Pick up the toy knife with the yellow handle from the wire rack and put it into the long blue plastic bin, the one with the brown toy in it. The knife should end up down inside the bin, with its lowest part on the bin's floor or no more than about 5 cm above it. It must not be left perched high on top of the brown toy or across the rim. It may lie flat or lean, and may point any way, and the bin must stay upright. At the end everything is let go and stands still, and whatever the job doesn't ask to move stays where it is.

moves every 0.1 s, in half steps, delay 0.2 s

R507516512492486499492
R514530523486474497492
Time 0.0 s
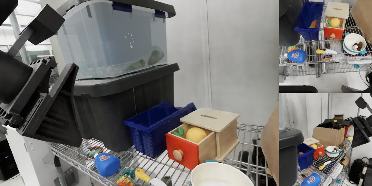C513 R466528310548568556575501434074

R523556543474452494500
R532584556463434492500
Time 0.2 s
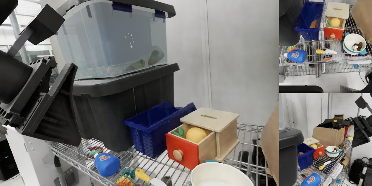C513 R466528309548568556576501434068

R534602564457422491500
R532604564455414489500
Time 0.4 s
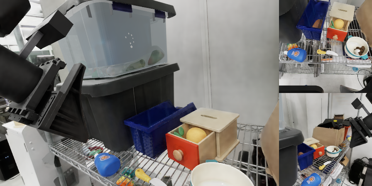C513 R467529312545569557580497441067

R532596564457412487500
R530594562457408487500
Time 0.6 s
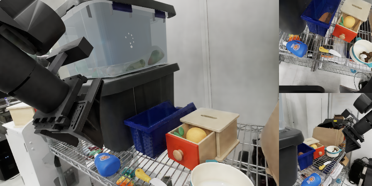C513 R471539317534576556591489460066

R524600559453408489500
R514608553447406492500
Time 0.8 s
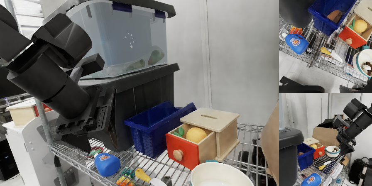C513 R476544323527580554596482480066

R509616547444408496500
R507618542440408498500
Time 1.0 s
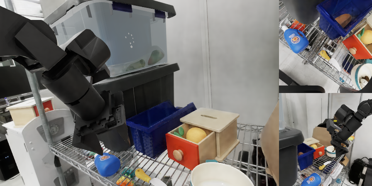C513 R480549329520583552597475502066

R509616539440412500500
R508616536438416502500
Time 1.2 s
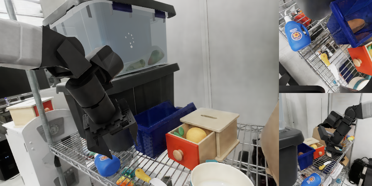C513 R483556336513588546593473525066

R505602520444430504500
R500590506446444508500
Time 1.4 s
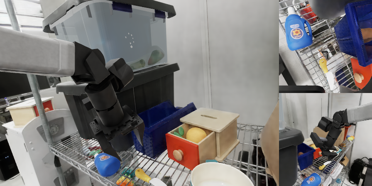C513 R486562343507592539585474546066

R488568477455464509500
R481552461465478510500
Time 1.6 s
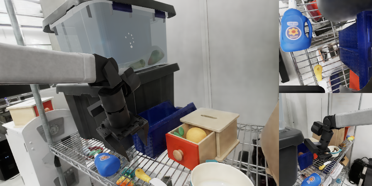C513 R489566348504594534577475558066

R470548448469488512500
R475544458475492510500
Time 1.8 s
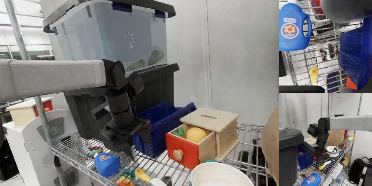C513 R491569352502596529571478567066

R480542465477494510500
R480542465479496509500
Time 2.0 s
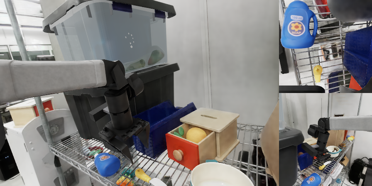C513 R490569349500597525569482570066

R480540471481496509500
R487536481484498507500
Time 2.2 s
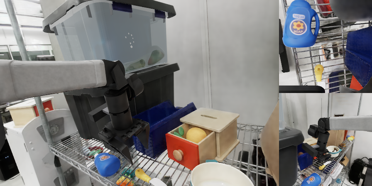C513 R490569349500597524568482571066

R489530489490498505500
R494520494494500502500
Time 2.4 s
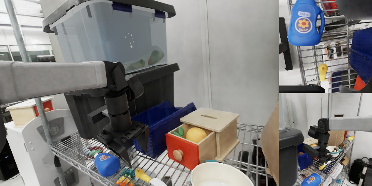C513 R488571346498598519568487572066

hold
R504494506
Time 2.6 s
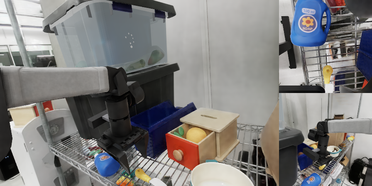C513 R487574345496599516568491573066

R504494506
R504492506
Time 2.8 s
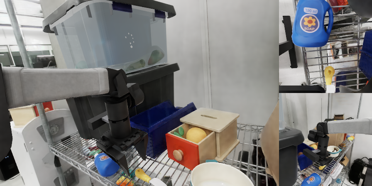C513 R487575344495599514567493573066

R504494506
R504494506
R504494506
R504494506
R504494506
R504494506
R504494506
R504494504
R502496504
hold
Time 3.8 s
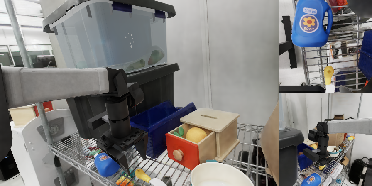C513 R487575345495599515567492573066

hold
R503510508504498498495
R501522514504496498495
R499536514504496498500
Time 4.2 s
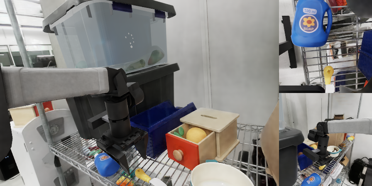C513 R487575345496599515567492573064

R495544512
R493536509
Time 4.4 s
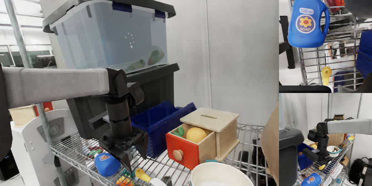C513 R488576346497599516567490573060

R495530508
R494536504
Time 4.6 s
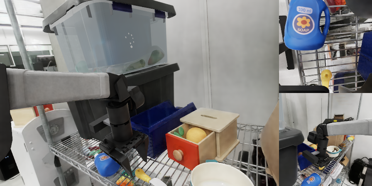C513 R488578347497599517567490574061

R492542499
R490540497
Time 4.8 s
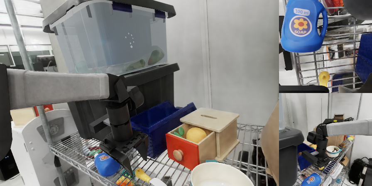C513 R488579348498598518567488574061

R490538497
R490538497
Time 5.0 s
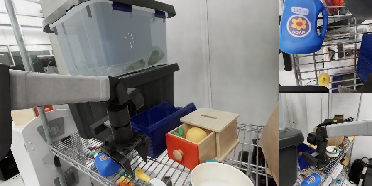C513 R488580348498598518567488574061

R488542497
R490540497
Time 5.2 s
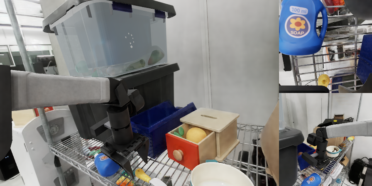C513 R488581348498598519566487574061

R490536495
R489534493
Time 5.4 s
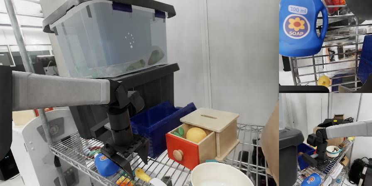C513 R488582349498598519566487574061

R487534489494498504500
R487534489494498504500
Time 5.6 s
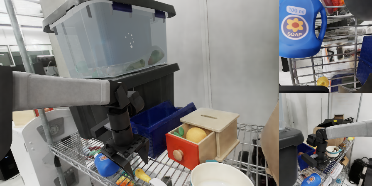C513 R488583349499598520566486574061

R487532489494498504500
R489524493
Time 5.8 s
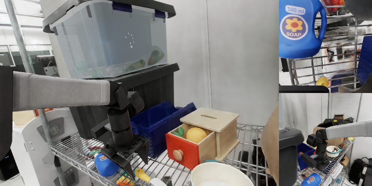C513 R488583349499598519566486574061

R492518495
R494512496
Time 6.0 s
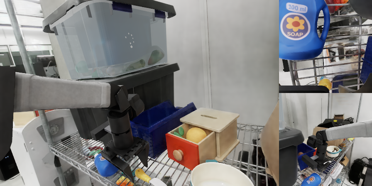C513 R488585348498598518566488574061

R496510496
R496510496
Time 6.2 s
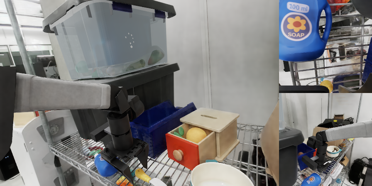C513 R487586348498598518566488574061

R496510496
R496508496
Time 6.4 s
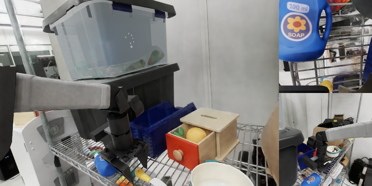C513 R487586348498598518566488574061

R496510496
R498504496498500502460
R496500496498500502460
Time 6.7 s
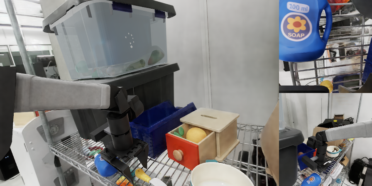C513 R487586348498598518566488574061

R502498504502500500460
R504498504502500500475
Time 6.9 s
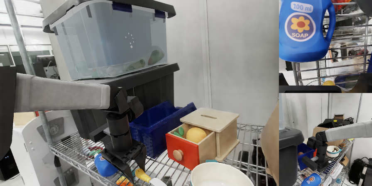C513 R486586347497599516566490574036

R502498502502500500479
R502498502502500500479
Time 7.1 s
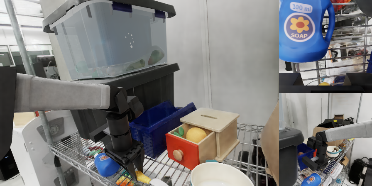C513 R486586347497599516566490574022

R502498502502500500479
hold
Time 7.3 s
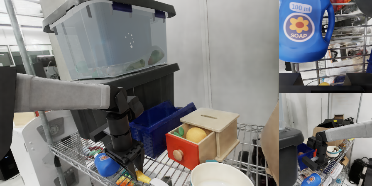C513 R486586348497599516566489574022

hold
hold
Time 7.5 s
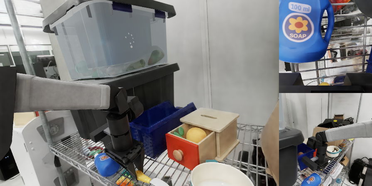C513 R487586348498599517566489574022

hold
R497474488508498501490
R495452478518498501490
R486412467532512506490
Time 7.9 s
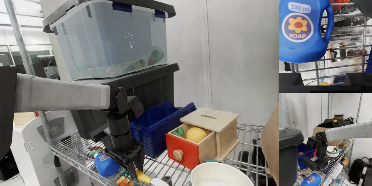C513 R487586348498599517566489574022

R488374465545528511490
R501344488557550510490
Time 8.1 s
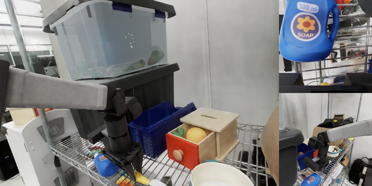C513 R484586345496598518566489574022

R507330510563566510490
R504342526561576514490
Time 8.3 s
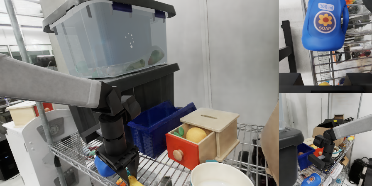C513 R482581339493597524572488569022

R494366526556578522490
R494384526550582527490
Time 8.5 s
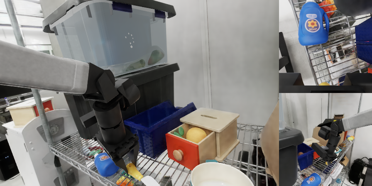C513 R483569339498592538582480554022

R494392524548584531490
R498390528548586529490
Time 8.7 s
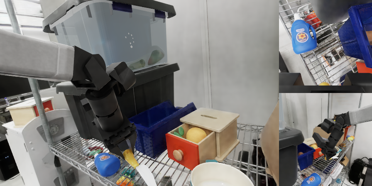C513 R483561341502587549591478535022

R502384532548588529490
R509380541548588527490
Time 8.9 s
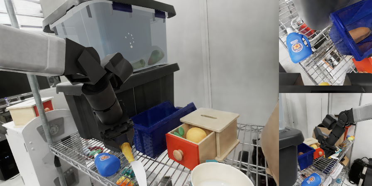C513 R482557343506583555597483515022

R513380547546590527490
R524374560544590525490
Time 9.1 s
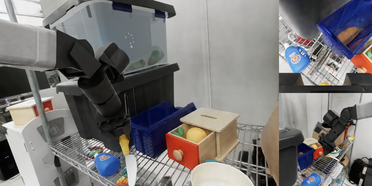C513 R482552345512578561599490493022

R529362578546588521490
R532378580539572515490
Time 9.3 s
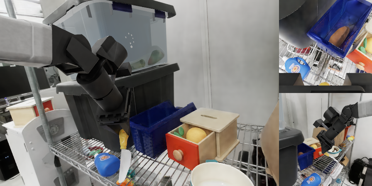C513 R482548348519575563596499472022

R529424568527558516490
R520480533511538515490
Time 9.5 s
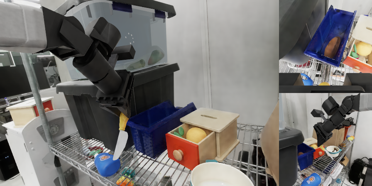C513 R485535355530567568589506455021

R510508505499526514490
R501512488495516512490
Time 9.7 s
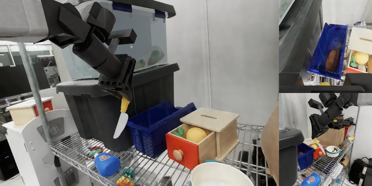C513 R487528361536562570584511447021

R499500488494512506490
R499496490496508504490
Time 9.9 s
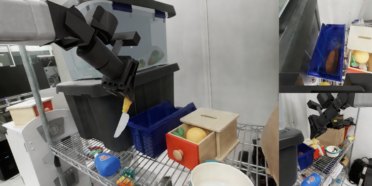C513 R488529363538562568580515442021

R499494492496508504490
R500494494498506502490
